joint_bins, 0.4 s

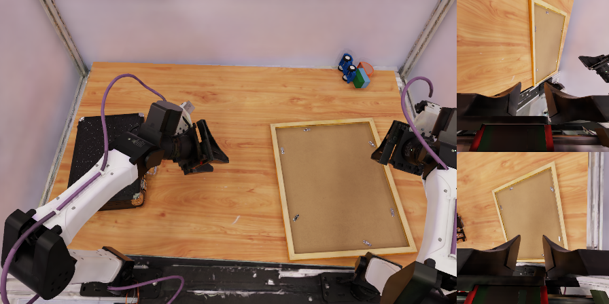R joints -22 64 63 -51 -21 0, 268 -350 203, 66 11 -74, -16 -95 -28, 53. L joints -29 74 60 -31 22 -48, 255 64 193, 39 -64 -66, 1 -71 70, 55. Camera -171 12 950, 51 3 -86, 2 -100 -2

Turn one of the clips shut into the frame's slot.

143 149 137 127 139 157 118 163 102 120 121 151 147 154
